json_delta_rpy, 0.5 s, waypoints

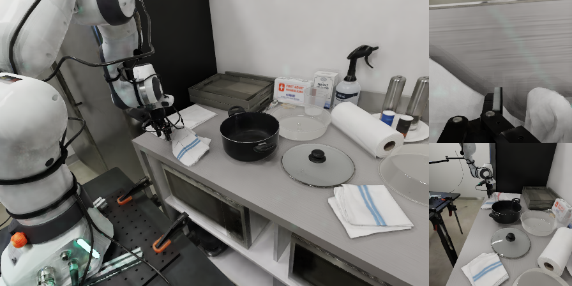R 456 421 35, 0 0 -100, -3 100 0, 68. Camera 48 -474 605, 51 65 -56, 72 -68 -13

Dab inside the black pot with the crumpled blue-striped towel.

{"arm": {"position": {"x": 0.0, "y": -0.5, "z": 0.9}, "rotation": {"roll": 0.1, "pitch": 0.1, "yaw": 0.0}, "grip": 0.31}}
